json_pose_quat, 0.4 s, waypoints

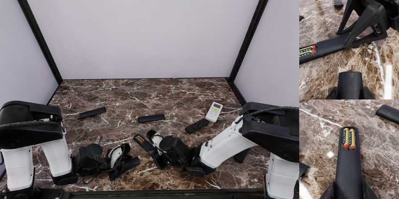R 201 -19 19, 56 58 -60, 73 -69 2, 37. L 149 74 15, 38 -82 -44, -91 -42 -1, 36. Camera -174 -20 663, 73 3 -68, 4 -100 -1
{"right": {"position": [0.201, -0.019, 0.019], "rotation": [0.170, -0.818, -0.358, -0.416], "gripper": 0.037}, "left": {"position": [0.149, 0.074, 0.015], "rotation": [0.284, 0.713, -0.459, 0.449], "gripper": 0.036}}

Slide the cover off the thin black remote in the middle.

{"right": {"position": [0.193, -0.018, 0.014], "rotation": [0.180, -0.819, -0.371, -0.400], "gripper": 0.000}, "left": {"position": [0.150, 0.074, 0.015], "rotation": [0.282, 0.713, -0.457, 0.452], "gripper": 0.031}}
